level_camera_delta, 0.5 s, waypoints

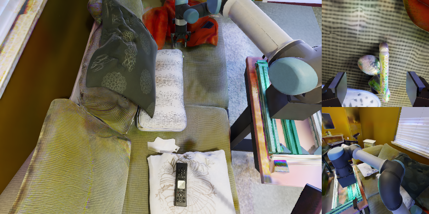R 130 1080 1021, 4 96 -29, 99 -1 13, 56. Camera 1154, 0 89 45, 100 0 0

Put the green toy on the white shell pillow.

R499556478498498500500
